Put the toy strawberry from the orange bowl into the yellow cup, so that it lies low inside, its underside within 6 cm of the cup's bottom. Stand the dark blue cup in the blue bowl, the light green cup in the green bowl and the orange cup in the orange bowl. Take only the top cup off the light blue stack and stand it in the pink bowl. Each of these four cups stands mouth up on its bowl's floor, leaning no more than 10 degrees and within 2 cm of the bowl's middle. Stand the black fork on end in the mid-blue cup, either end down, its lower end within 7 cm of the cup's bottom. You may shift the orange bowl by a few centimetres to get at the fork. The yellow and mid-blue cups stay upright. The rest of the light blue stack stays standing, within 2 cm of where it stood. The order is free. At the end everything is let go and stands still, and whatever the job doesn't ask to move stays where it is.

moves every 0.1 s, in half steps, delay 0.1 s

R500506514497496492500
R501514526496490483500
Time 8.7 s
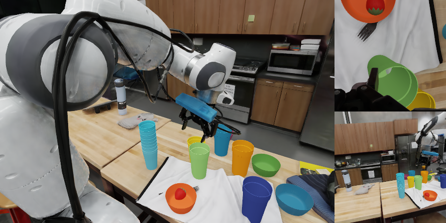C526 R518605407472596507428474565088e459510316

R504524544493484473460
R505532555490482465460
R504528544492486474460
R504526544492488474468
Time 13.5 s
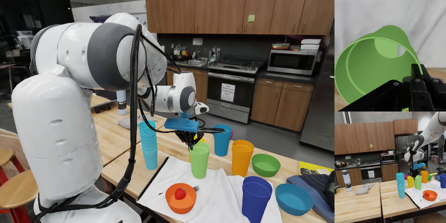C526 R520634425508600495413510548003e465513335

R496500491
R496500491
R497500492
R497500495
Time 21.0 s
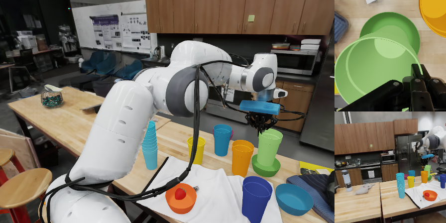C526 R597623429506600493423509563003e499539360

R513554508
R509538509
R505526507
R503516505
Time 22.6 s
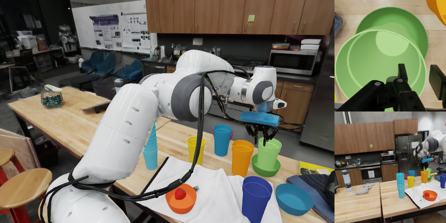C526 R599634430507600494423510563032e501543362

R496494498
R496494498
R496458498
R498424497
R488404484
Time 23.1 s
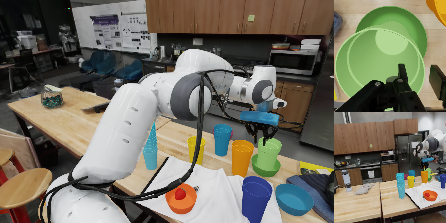C526 R599632430508600494423510563032e500542361

R479396466498502501500
R465424444497506502500
R452456424495508503500
R441484409493508505500
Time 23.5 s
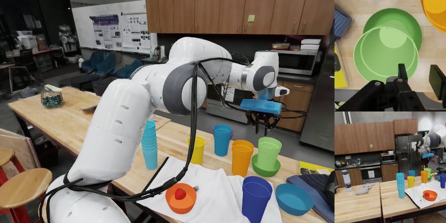C526 R597618427509600496424509564032e496536357

R436498406494510502500
R437500407494510499510
R437498407496512498510
R438494409498512497507
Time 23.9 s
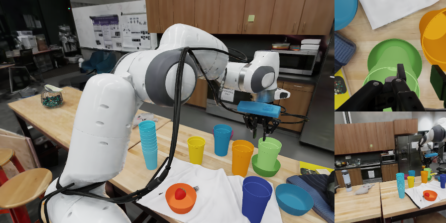C526 R589617415506600494426508567039e490527350

R438490409498512497500
R440490410498510497500
R441488412498510497500
R443488413498512494500
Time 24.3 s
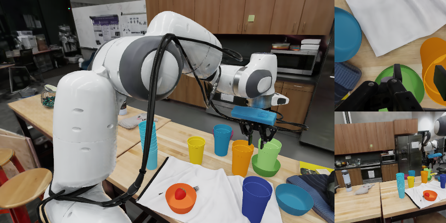C526 R580617403504600494429508570042e482519341

R445488414498512494500
R445488414498512494500
R446486416499512496500
R465486439499508496500
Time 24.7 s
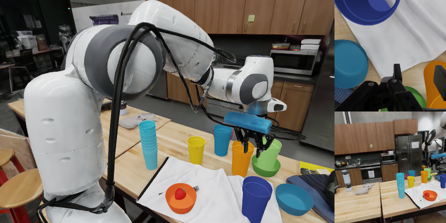C526 R571617391504600493432508573042e474514331

R471484445501508494500
R477486450498508494500
R482486449498508494500
R491486462498508494500
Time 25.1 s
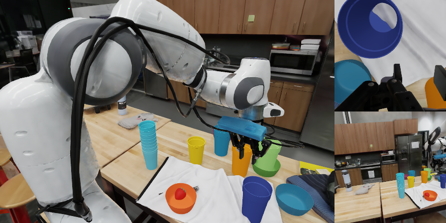C526 R564617383504600493434508575042e468512323

R496484466498506494500
R500484468498506494500
R504486471498506494500
R506486471498506494500
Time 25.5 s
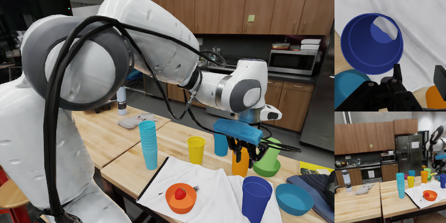C526 R560616378503600493435507576042e465511319

R509484471498506494500
R510484473498506494500
R512484475498506494500
R512484475498506494500
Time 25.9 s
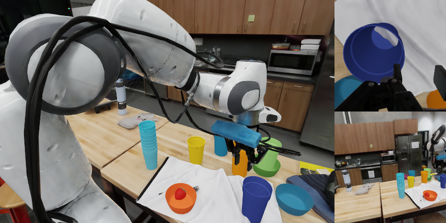C526 R558616376503600493436507576042e463510317

R515484480497506492500
R518484485497506492500
R522484489497506492500
R523484491498504494500
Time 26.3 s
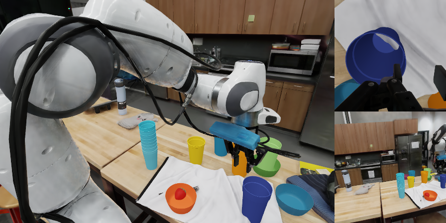C526 R557616374503600493437507577042e461510315

R523484491498504494500
R524484493498504494500
R521486492497504495500
R517488496
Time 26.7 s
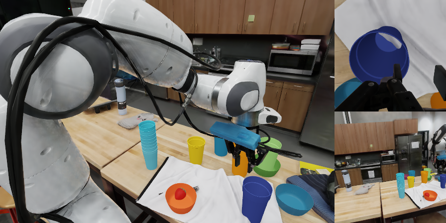C526 R558616373505600493437508578042e461510315

R512492499
R507496503
hold
hold
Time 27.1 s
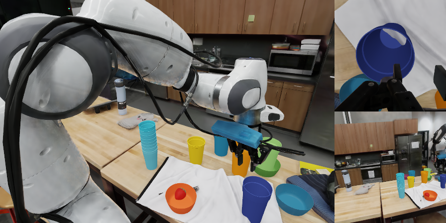C526 R560614373507600493438510578042e461510314

hold
hold
hold
hold
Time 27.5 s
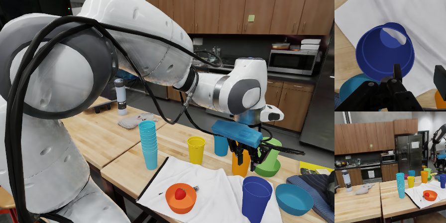C526 R560614373507600493438510578042e461510315

hold
hold
hold
hold
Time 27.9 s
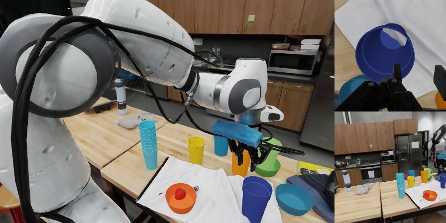C526 R560615373506599492438510578042e462510316

hold
R500518500
R502536499
R503560500
R504578502503500498500
R504582502
R501578502506500498500
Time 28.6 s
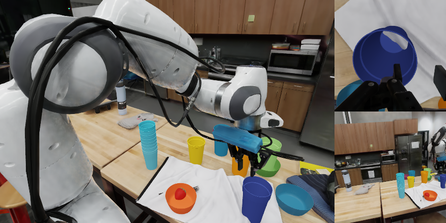C526 R561621373505599490438511578042e464511318

R501562502506500498500
R500548503508500497500
R501534504508500497500
R498528504508500497500
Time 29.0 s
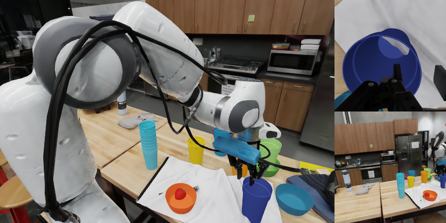C526 R561630372505599489438511578042e467511322

R498522504508500497500
R498518504508500497500
R497514502508502497460
R497512502508502497460
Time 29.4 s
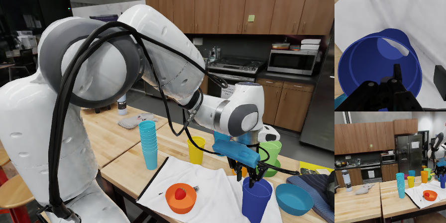C526 R561632372505599490438512577040e468512323

R497510502509502499461
R497508502507500500471
R497508502507500500481
R497506502507500500490
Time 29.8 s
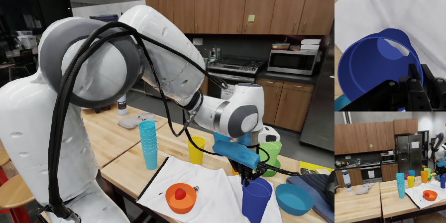C526 R561633372506599490438511578006e468512323

R495504503
R495504503
R492504503
R492502503
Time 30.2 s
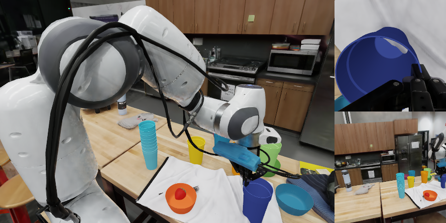C526 R562633372506600492439510579003e468512322

R492502503
R493502505
R493502505
R493466505
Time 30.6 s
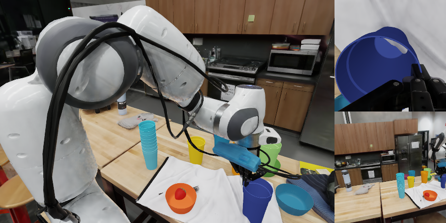C526 R561633372506600493438509578003e468511322

R495430503
R507390503
R524354500
R555370505
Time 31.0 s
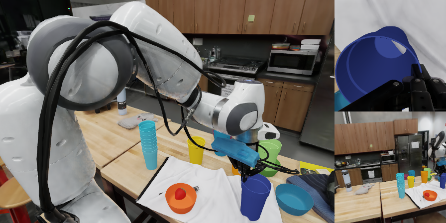C526 R560627374506600494438508578003e466511320

R577402509
R594444512493502500497
R607474513491502501497
R616490516490502502497
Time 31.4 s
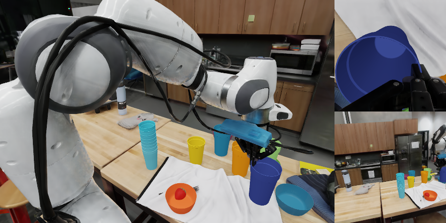C526 R568614376507600497438507578003e466511319

R620494518490502502497
R623492519490502502497
R622488517491502504497
R595488509491500504497
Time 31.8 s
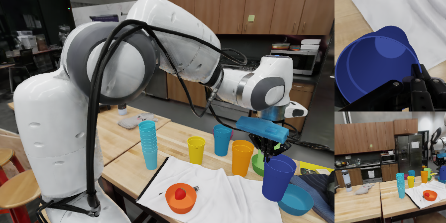C526 R581614380507600496438507578003e475514328

R588486507492500503497
R579488505492502503497
R576486503492502503497
R563486500492502503497
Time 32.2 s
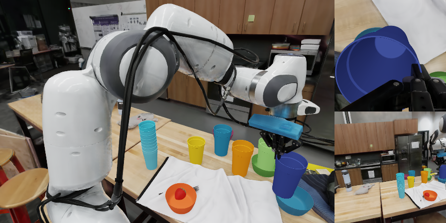C526 R591615383507600496438508578003e482518335

R555494498492502503497
R545502495492502503497
R538506495492502503497
R534506493495500503497
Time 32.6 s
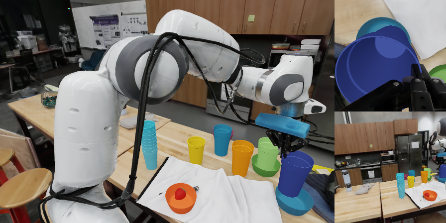C526 R597615384507600495438509578003e486520339

R533506491495500503497
R533504491
R533504491
R531500493
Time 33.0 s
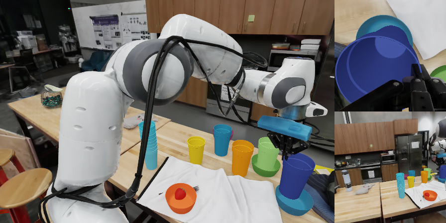C526 R598618384506600494438508578003e488522340

R527496493
R524492493
R524490493
R521490492
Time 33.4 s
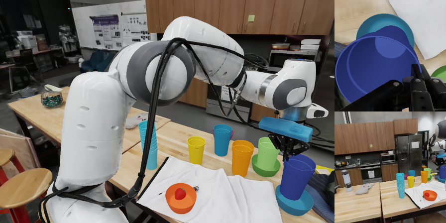C526 R599619384506600494438508578003e489523341

R521490492
R517490493
R511492495
R506494498
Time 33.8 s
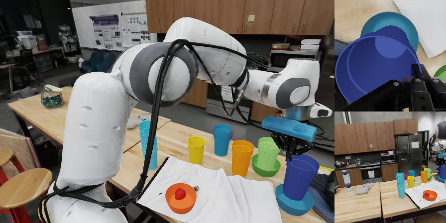C526 R602618383506600494438509578003e490523342

hold
hold
hold
R498500497
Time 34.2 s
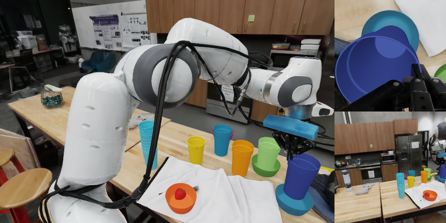C526 R602618384505600493438509578003e491524342

R499500496
R499500496
R499500496
hold
hold
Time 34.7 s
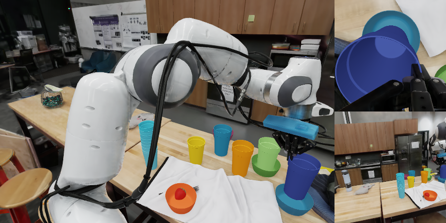C526 R602618384506600493438509578003e491524342

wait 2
R500520500
R503540500
R507558503
R511570505
R513564508500502497497
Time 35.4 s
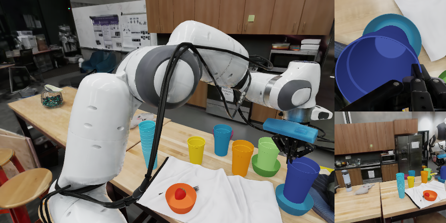C526 R602622383504600491438510578003e492525343

R513556508
R511540509
R510528510
R510520510505502497497
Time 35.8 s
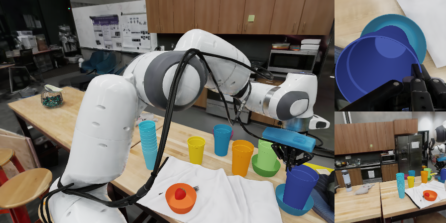C526 R603630383504599489437511577003e495528345

R507516510505502497497
R507512510506502498529
R507508510506502498529
R507506510506502498527
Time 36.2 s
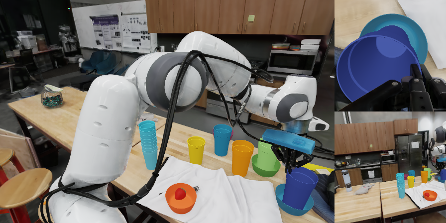C526 R603632383504599489437511577010e496528346

R507506510505502497517
R506506513505502497508
R505506511506502498500
R501506509
